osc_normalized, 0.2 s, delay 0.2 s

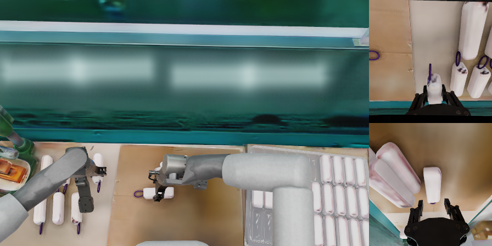R 373 90 64, -1 30 -95, -100 -5 0, 49. L 420 301 67, 18 1 -98, -10 100 0, 28. Camera 59 -4 1197, 45 0 -89, 2 -100 1

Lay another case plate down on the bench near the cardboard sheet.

[-0.004, 0.039, -0.105, -0.067, -0.008, 0.002, -0.39, 0.001, 0.003, -0.084, 0.000, 0.000, 0.000, 1.00]
